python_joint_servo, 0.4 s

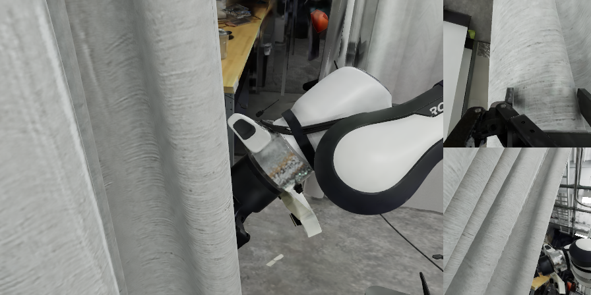R joints 41 -37 -45 -160 14 171 -52, 500 29 337, 61 39 -69, -54 84 0, 70. Camera 307 372 736, 31 -80 -51, -93 -36 0
arm.servo_j([0.719, -0.652, -0.780, -2.795, 0.250, 2.987, -0.911])
arm.gripper.move(0.070)

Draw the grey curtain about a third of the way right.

arm.servo_j([0.712, -0.634, -0.919, -2.690, 0.221, 2.869, -1.010])
arm.gripper.move(0.034)
